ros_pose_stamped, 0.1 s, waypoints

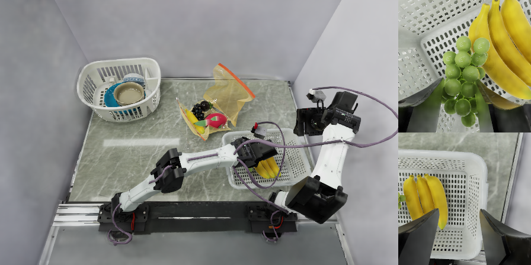R 270 -411 241, 60 7 -80, 11 -99 -1, 54. L 214 -211 110, 60 -25 -76, -37 -93 1, 42. Camera -174 12 962, 51 -2 -86, -1 -100 1
right_pose: {position: {x: 0.2697, y: -0.4108, z: 0.2415}, orientation: {x: -0.946, y: -0.049, z: -0.319, w: 0.020}}
right_gripper: {position: 0.0541}
left_pose: {position: {x: 0.2143, y: -0.2105, z: 0.1104}, orientation: {x: 0.922, y: -0.174, z: 0.339, w: 0.069}}
left_gripper: {position: 0.0419}

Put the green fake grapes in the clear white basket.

right_pose: {position: {x: 0.2696, y: -0.4108, z: 0.2415}, orientation: {x: -0.946, y: -0.048, z: -0.321, w: 0.021}}
right_gripper: {position: 0.0549}
left_pose: {position: {x: 0.2235, y: -0.2005, z: 0.0864}, orientation: {x: 0.919, y: -0.145, z: 0.364, w: 0.048}}
left_gripper: {position: 0.0000}
